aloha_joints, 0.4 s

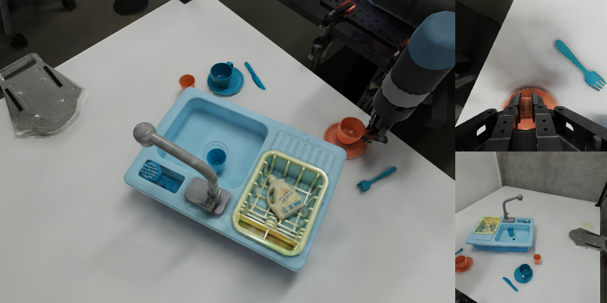R joints -178 -62 148 -176 -90 242, 323 147 54, 0 0 -100, 87 50 0, 13. Camera 795 203 685, -29 -34 -89, -74 67 -2
[-3.106, -1.075, 2.577, -3.068, -1.568, 4.226, 0.15]

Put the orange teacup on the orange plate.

[-3.101, -1.056, 2.570, -3.081, -1.569, 4.231, 0.00]
